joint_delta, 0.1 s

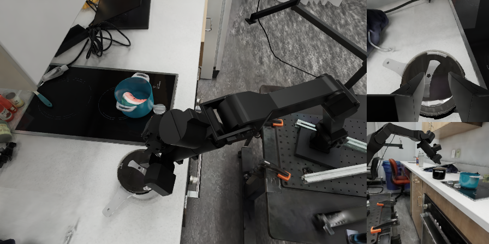R joints 42 123 122 -41 14 28, 464 355 132, 70 29 -65, 21 -96 -21, 29. Camera 310 500 623, 20 -47 -86, -92 -39 0

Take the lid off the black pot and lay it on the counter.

R513516504514545578499
